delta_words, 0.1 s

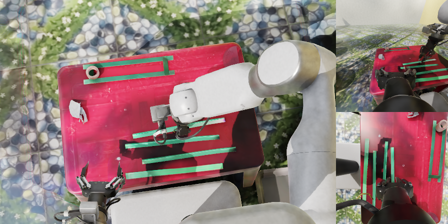R 32 1341 274, -6 100 -1, -20 0 98, 26. L -186 1252 149, 2 60 80, 100 -2 -1, 88. Camera 1357, 0 97 23, 100 0 0

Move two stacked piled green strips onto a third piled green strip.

R right 1 down 4 away 1 tipaway 0 open 1
